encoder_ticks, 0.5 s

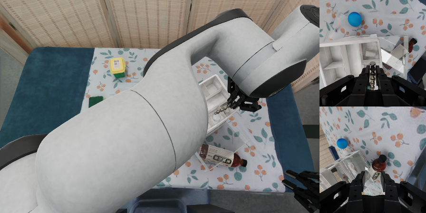R joints -34 -29 -51 -165 24 120 -57, 178 -463 172, 58 47 -66, -76 4 -64, 30. L joints -42 25 -14 -82 9 103 -37, 412 -280 295, 0 8 -100, -91 -42 -4, 11. Camera 166 -37 845, 40 -1 -91, -4 -100 -1
1665,1720,1463,169,2319,3415,1404,30,1565,2335,1889,1112,2151,3221,1623,11

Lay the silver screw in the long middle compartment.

1665,1720,1463,169,2319,3415,1404,30,1610,2357,1906,1134,2115,3254,1636,0
